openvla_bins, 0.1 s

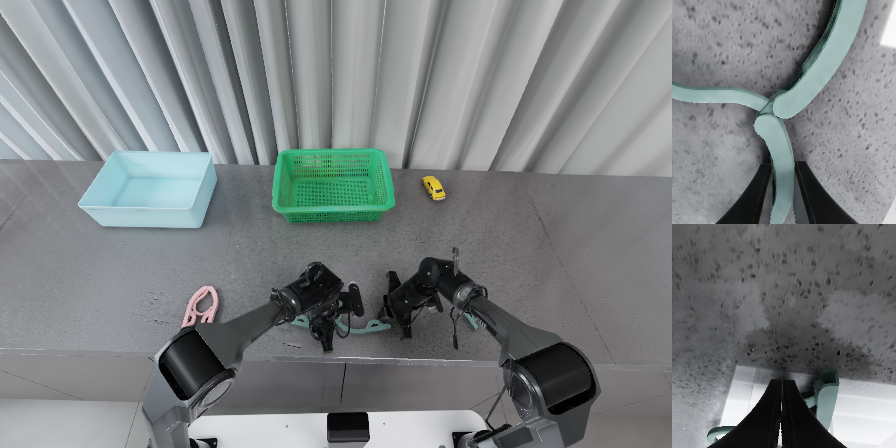R 116 225 810, -40 58 71, 12 80 -59, 0. L -33 247 795, -4 63 78, 20 77 -61, 11. Camera 788, 2 -63 -78

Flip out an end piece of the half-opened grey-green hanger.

124 130 126 128 126 129 0 126 127 129 129 115 112 0
